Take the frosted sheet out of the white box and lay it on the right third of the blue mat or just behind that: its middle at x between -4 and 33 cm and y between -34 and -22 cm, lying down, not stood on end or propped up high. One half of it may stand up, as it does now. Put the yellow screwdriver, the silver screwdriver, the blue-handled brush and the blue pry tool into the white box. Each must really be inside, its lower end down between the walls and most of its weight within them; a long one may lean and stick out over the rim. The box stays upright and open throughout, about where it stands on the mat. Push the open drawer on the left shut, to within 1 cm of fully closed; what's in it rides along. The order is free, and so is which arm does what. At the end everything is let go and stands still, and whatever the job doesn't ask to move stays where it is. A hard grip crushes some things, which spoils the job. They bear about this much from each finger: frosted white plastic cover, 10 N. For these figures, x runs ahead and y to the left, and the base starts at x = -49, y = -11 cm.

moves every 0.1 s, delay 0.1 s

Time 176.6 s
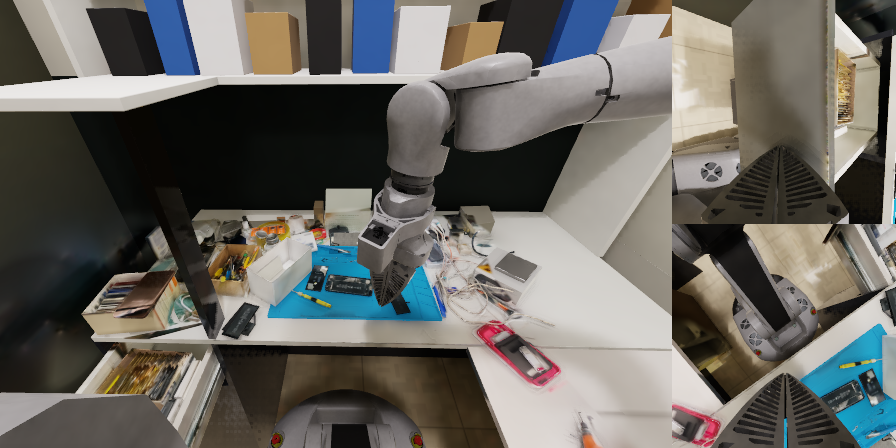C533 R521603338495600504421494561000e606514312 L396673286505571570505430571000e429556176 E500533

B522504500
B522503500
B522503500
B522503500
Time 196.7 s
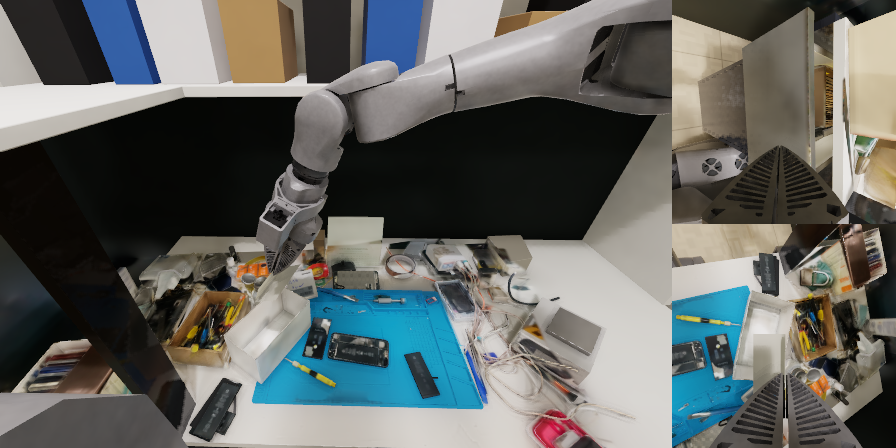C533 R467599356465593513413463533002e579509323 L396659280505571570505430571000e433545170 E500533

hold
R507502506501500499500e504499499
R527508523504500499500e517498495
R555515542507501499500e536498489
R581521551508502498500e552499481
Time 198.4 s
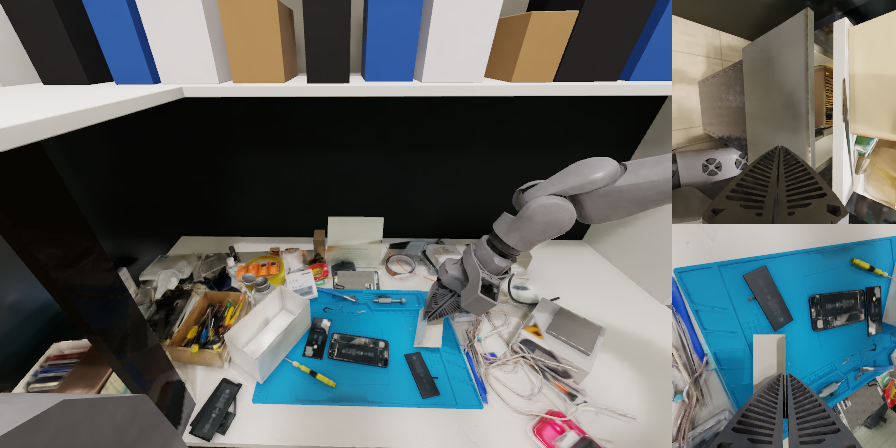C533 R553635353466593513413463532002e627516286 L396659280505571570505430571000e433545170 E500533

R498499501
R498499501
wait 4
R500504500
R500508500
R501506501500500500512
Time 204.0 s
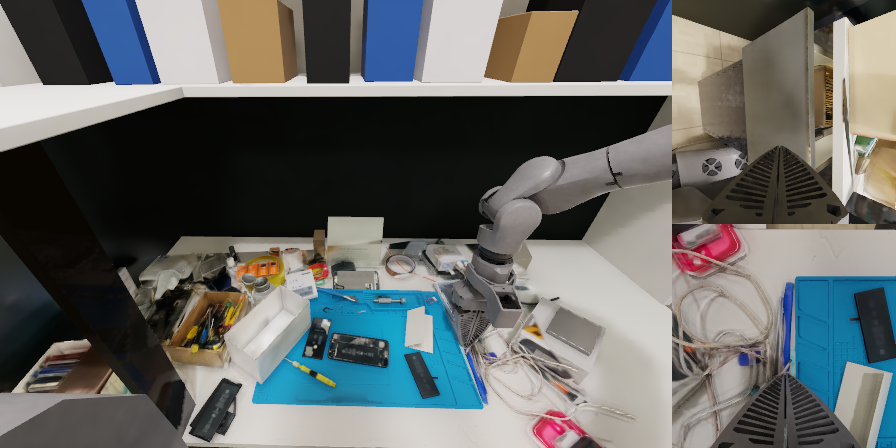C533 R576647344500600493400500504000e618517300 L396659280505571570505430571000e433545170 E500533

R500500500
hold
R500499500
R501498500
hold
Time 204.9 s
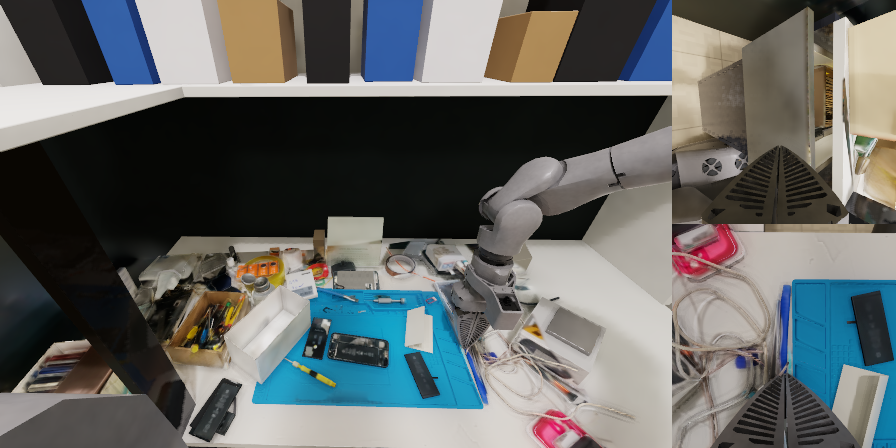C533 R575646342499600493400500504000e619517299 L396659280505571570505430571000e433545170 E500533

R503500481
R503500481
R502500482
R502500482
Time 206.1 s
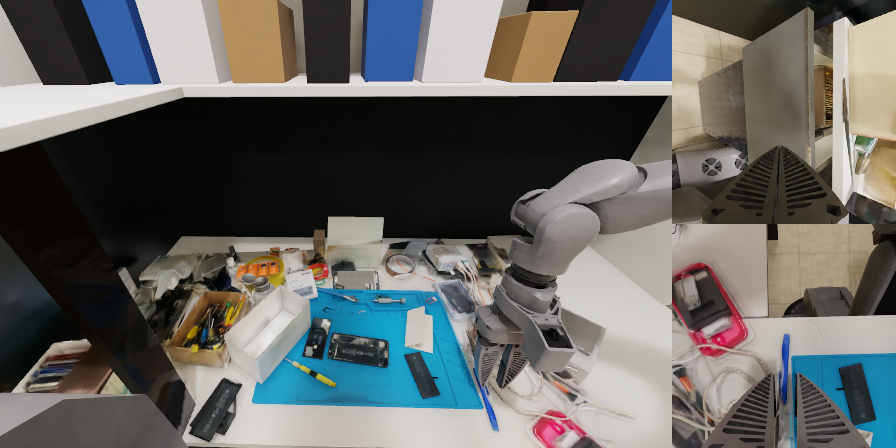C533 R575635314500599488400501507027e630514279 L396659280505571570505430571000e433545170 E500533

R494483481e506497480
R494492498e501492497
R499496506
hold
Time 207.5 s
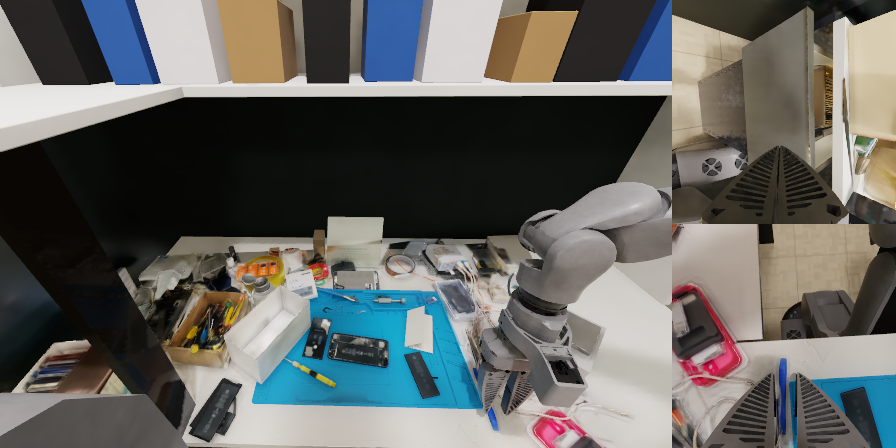C533 R573640306499599488400501510027e631516275 L396659280505571570505430571000e433545170 E500533

R502514498
R502513498
R502509499500500500494
R502505499500500500494
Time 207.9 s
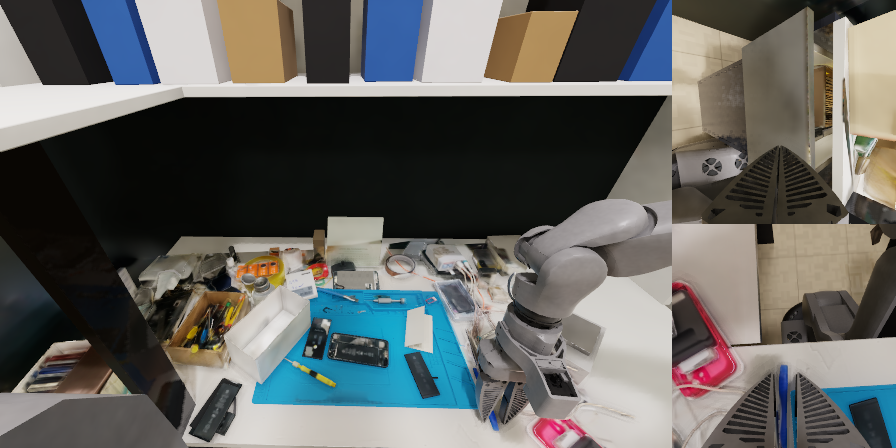C533 R573646305499599487400501510026e631518276 L396659280505571570505430571000e433545170 E500533

R502503500501500499491
R502503499500500499495
R502502498500500500489
R502501498500499500492e501505496
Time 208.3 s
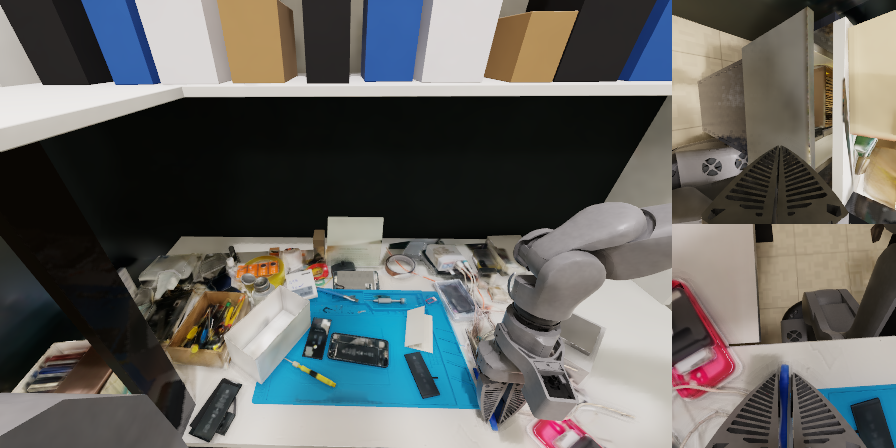C533 R573646306500599488401501510011e631518276 L396659280505571570505430571000e433545170 E500533

R501501498
R501501498
R501501498
R500490498
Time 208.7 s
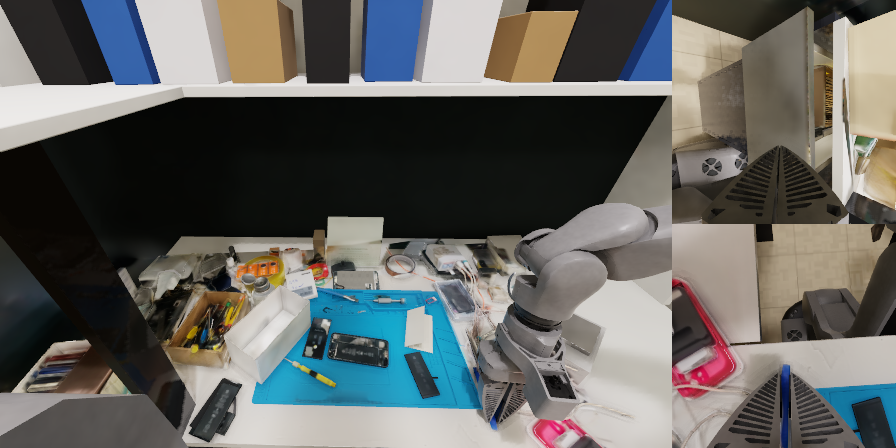C533 R573646306499599488401501510010e631518275 L396659280505571570505430571000e433545170 E500533

R500479499
R492473509500502501500
R484472518501504502500
R479471528502505502500
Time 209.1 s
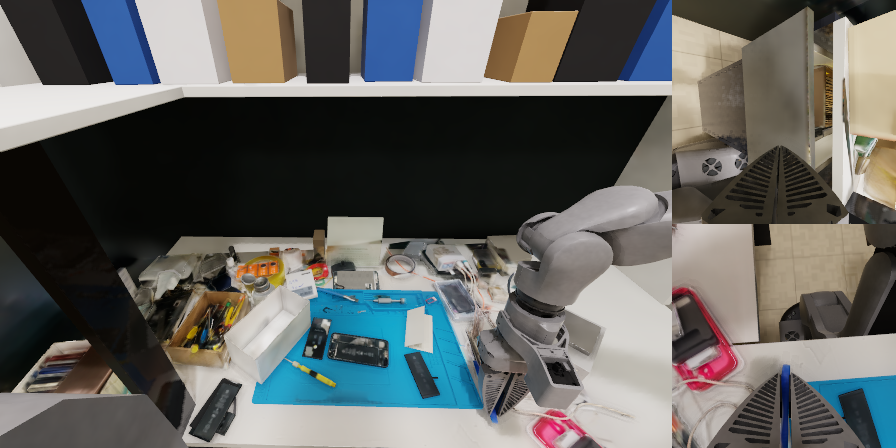C533 R569637308497599488401499512010e631516276 L396659280505571570505430571000e433545170 E500533

R477471532502507502500
R479474531501506502500
R481477528501505502500e489479521
R490488516501503501500e493485512
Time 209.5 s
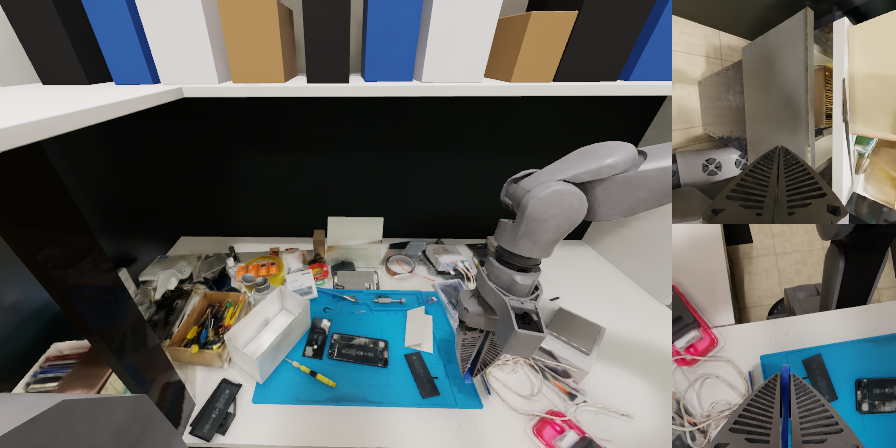C533 R561627319493599489402495520010e628511282 L396659280505571570505430571000e433545170 E500533

R498495507
hold
hold
hold
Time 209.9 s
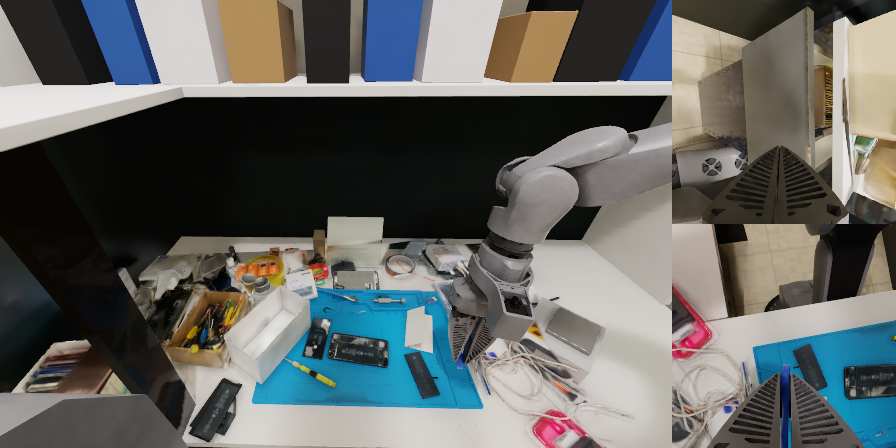C533 R559625322492599491403494522010e627508285 L396659280505571570505430571000e433545170 E500533

R501501498
hold
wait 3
R498499504e498498504
R491497515501503499500e492494513
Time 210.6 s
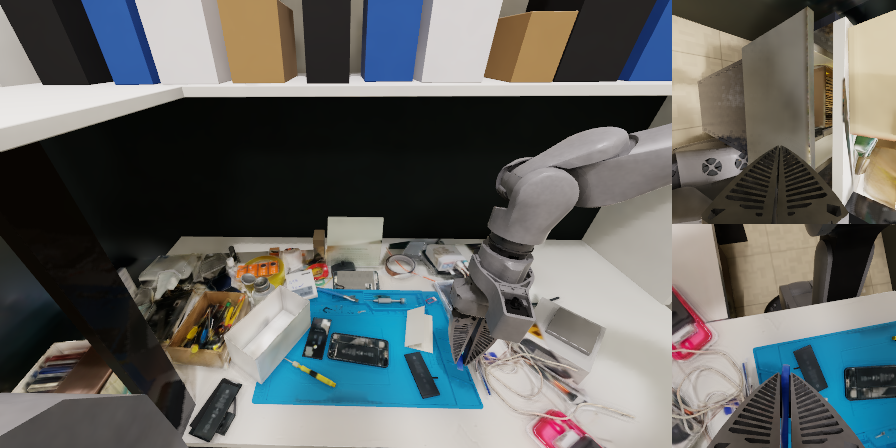C533 R559625322492599491403494522010e626507286 L396659280505571570505430571000e433545170 E500533

R479493530503506499500e484488525
R464492541505507500500e475485535
R448490548506508501500e464484543
R431490548506509502500e453486548
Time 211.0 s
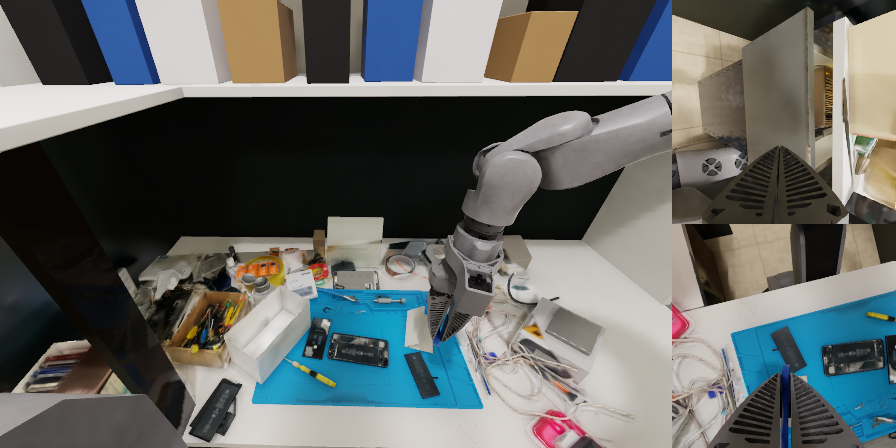C533 R548622335491600496405493531010e619503296 L396659280505571570505430571000e433545170 E500533

R415492541506509503500e443491550
R400494528505508504500e435497547
R391496511503507506500e429503542
R389498494501506507500e427508534
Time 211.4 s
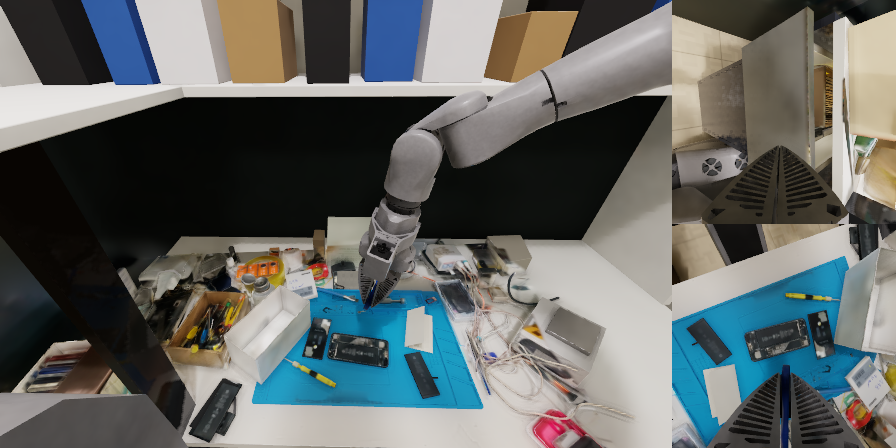C533 R512617350485599505411484543010e598500314 L396659280505571570505430571000e433545170 E500533

R394500478499505506500e428511526
R405501466497504505500e433514517
R422502460496504505500e443514510
R442502464496503504500e458512505
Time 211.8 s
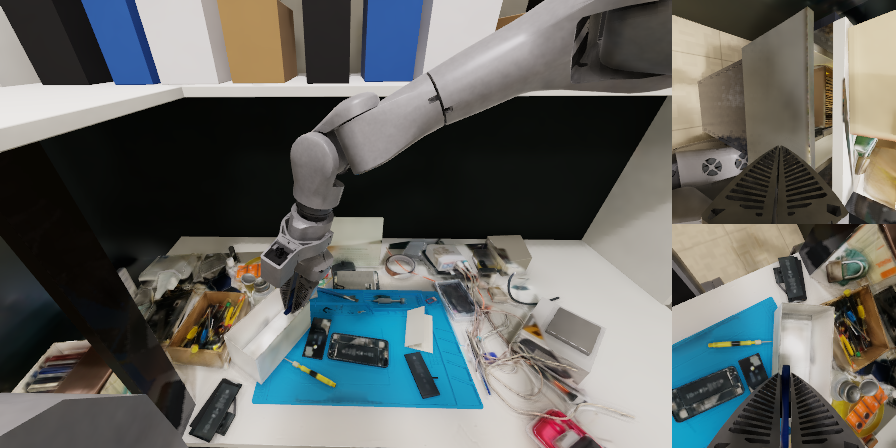C533 R472615343476597505417477551010e572503323 L396659280505571570505430571000e433545170 E500533

R465501476498501502500e473508502
R484500489e487504501
R494500496
R496499499
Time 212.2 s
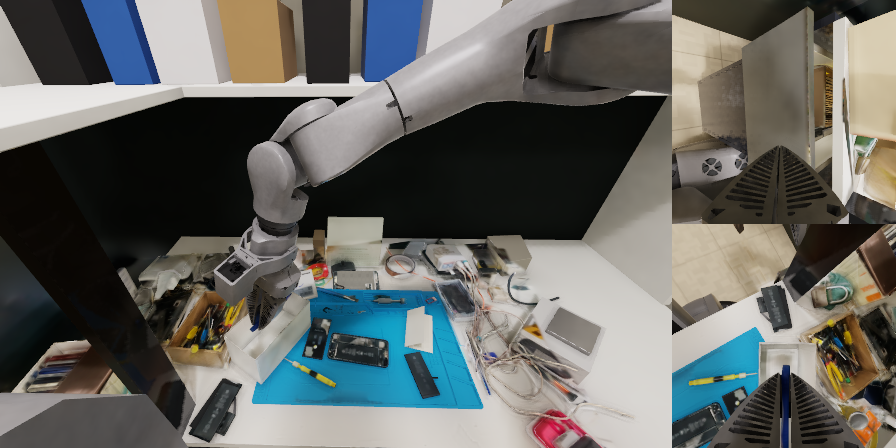C533 R461616335474597503419477553010e563506325 L396659280505571570505430571000e433545170 E500533

R496499499
R496499499
R497499499
R498499499
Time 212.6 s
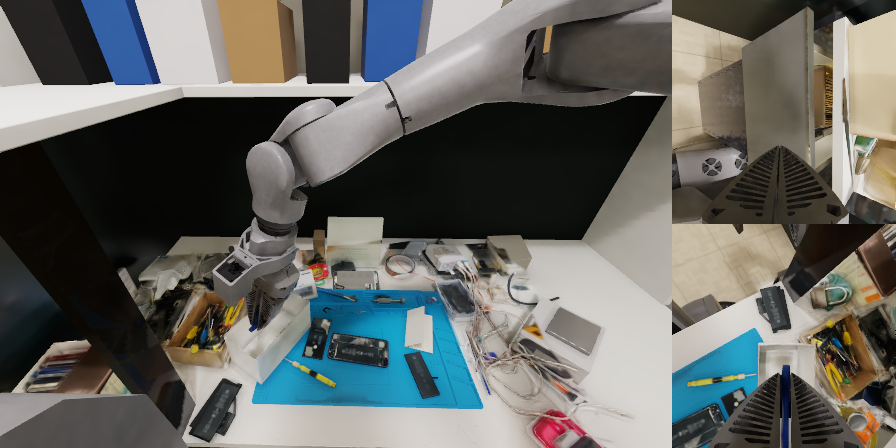C533 R460615335474597503419476553010e562506325 L396659280505571570505430571000e433545170 E500533

hold
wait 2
R496513501499501500500
R492527503499502500500
R492536504
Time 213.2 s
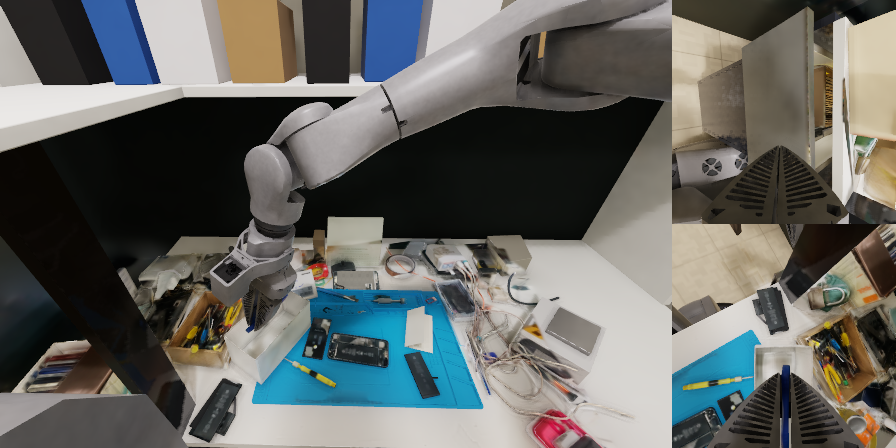C533 R458618335473596503419476554010e561508325 L396659280505571570505430571000e433545170 E500533

R493537505
R493537504
R492537503
R493532502
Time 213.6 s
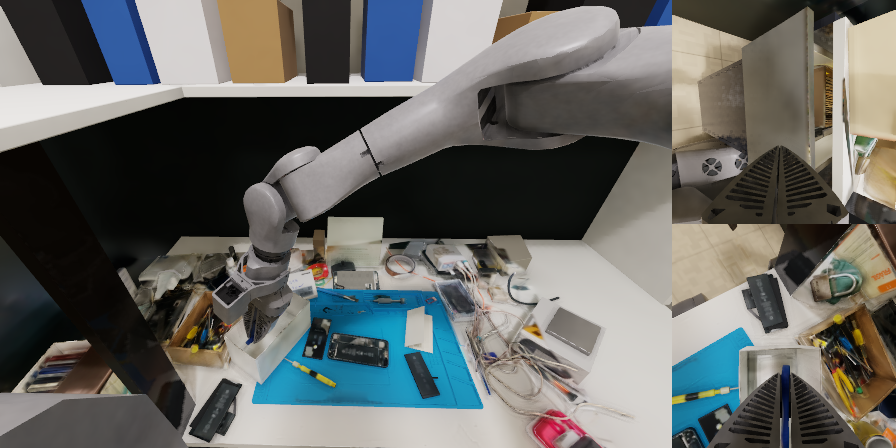C533 R455632338474596503420476556010e556517325 L396659280505571570505430571000e433545170 E500533

R494527502
R496520501
R497516501
R499509501501499500508
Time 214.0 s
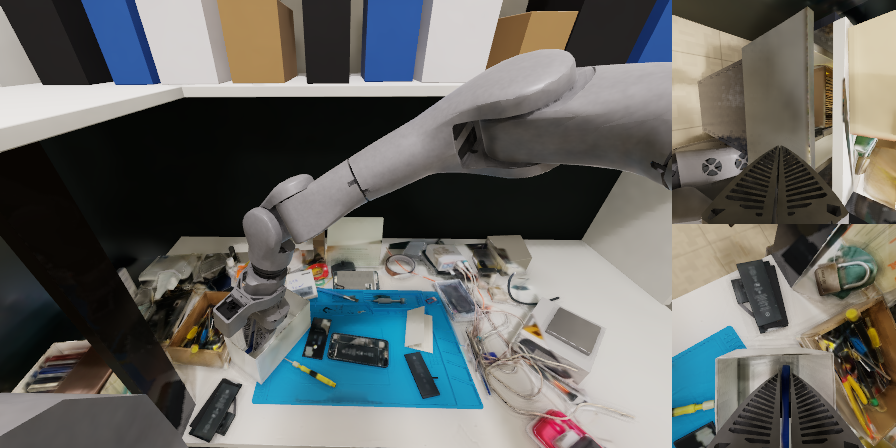C533 R452641339474596503420477556010e553524325 L396659280505571570505430571000e433545170 E500533

R500504500501499500508
R502502500500499499507
R503502501
R502502501
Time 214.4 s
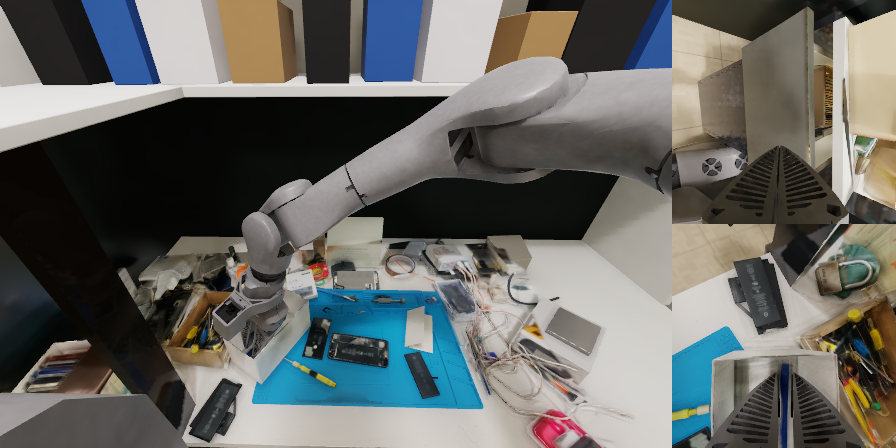C533 R452642339473596503420476555016e552526324 L396659280505571570505430571000e433545170 E500533

R502502500
R502501500
R506484497
R509468495
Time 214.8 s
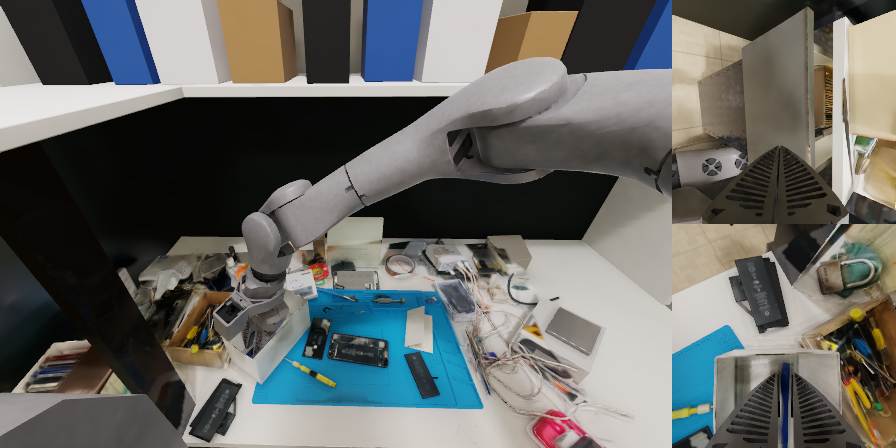C533 R453641338474597502419477554017e553523325 L396659280505571570505430571000e433545170 E500533

R510454497
R512451498
R514451496501503500500
R515453494501504500500
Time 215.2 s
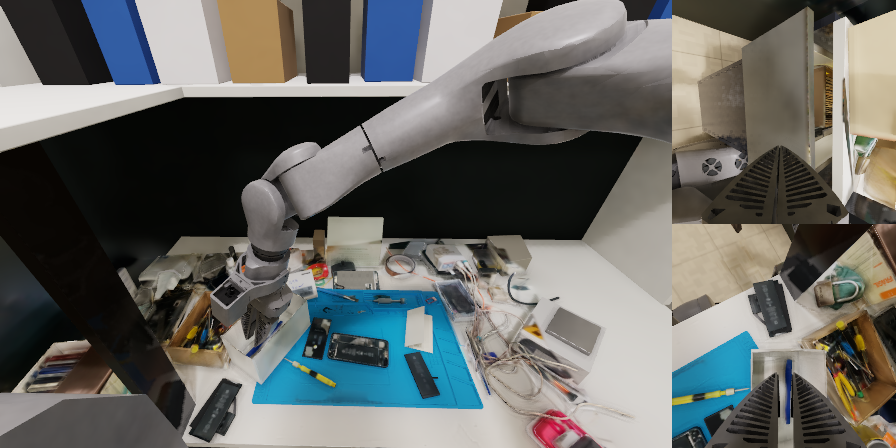C533 R457626335474597502419477554017e558514325 L396659280505571570505430571000e433545170 E500533

R518461487500510499505
R521469481498516498505
R522473479498518497507
R523474479498518497506
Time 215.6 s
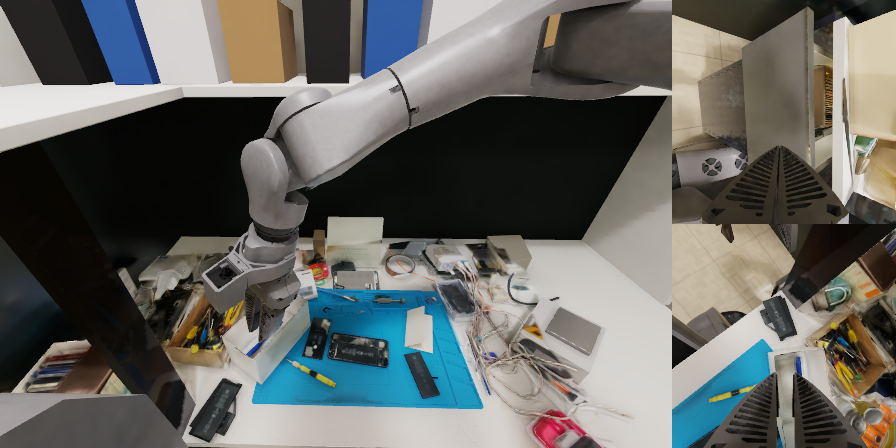C533 R463612327476597503428480567021e562504324 L396659280505571570505430571000e433545170 E500533

R522475479499517497507
R522477479499517497505
R514487489500510498500
R507497498500503499500
